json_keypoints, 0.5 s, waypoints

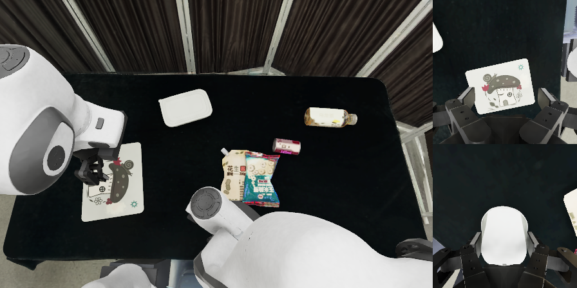R 193 -43 23, -10 -17 -98, 87 -49 0, 58. L 321 252 302, -4 1 -100, -100 2 4, 85. Camera 159 -7 853, 36 1 -93, 5 -100 1
{"right": {"points": [204.8, -22.3, 140.2, 159.0, -24.0, 22.6, 227.0, -62.5, 22.7]}, "left": {"points": [326.1, 250.7, 422.0, 268.6, 252.7, 304.3, 373.4, 250.4, 299.9]}}

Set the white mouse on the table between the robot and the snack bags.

{"right": {"points": [205.9, -16.8, 134.0, 177.4, -29.5, 16.6, 210.5, -48.2, 16.7]}}
